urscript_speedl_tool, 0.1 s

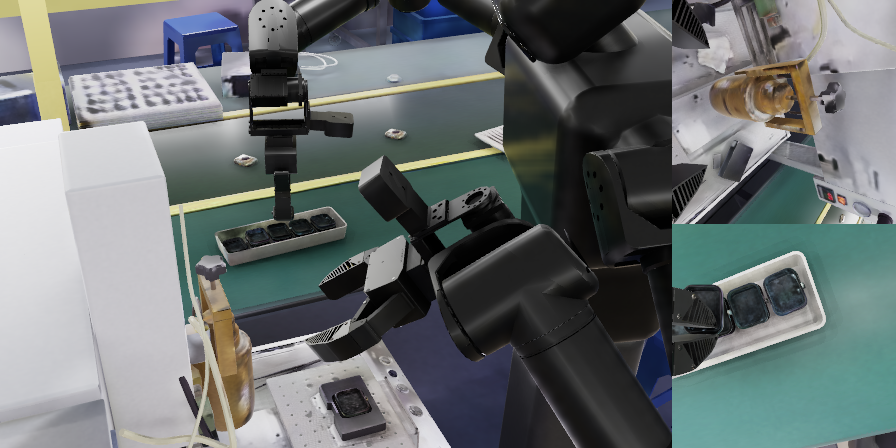R -95 700 1207, 0 100 -1, 8 -1 -100, 6. L -31 534 677, -81 58 12, 14 -1 99, 94. Camera 765, 0 51 86, 100 0 0

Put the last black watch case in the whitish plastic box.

speedl(in_tool([-0.206, 0.066, 0.001, -0.06, -0.02, -0.88]), a=5) # right
rq_move(255) # right
speedl(in_tool([0.000, 0.000, 0.000, 0.00, 0.00, 0.00]), a=5) # left
rq_move(0) # left
